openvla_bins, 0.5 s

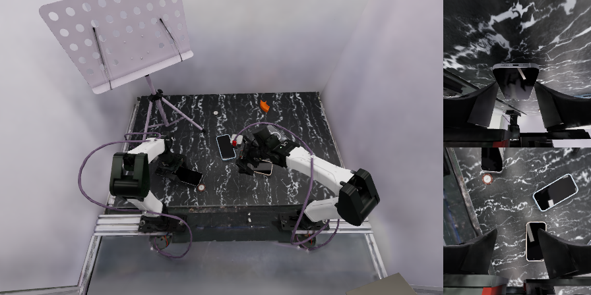R 88 63 903, -67 20 71, 27 -83 49, 84. L -195 125 1009, 9 57 82, 34 -79 51, 71. Camera 960, -2 -51 -86

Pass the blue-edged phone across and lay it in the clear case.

94 132 126 127 130 130 254 174 109 108 131 127 130 164
